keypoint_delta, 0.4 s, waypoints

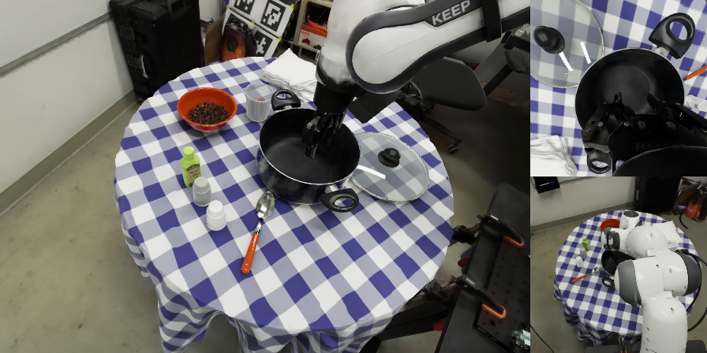R 177 465 432, 2 99 -17, -69 -11 -71, 57. Camera 573, 9 80 59, 99 -11 0

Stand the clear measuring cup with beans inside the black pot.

R400456602450487583485513567
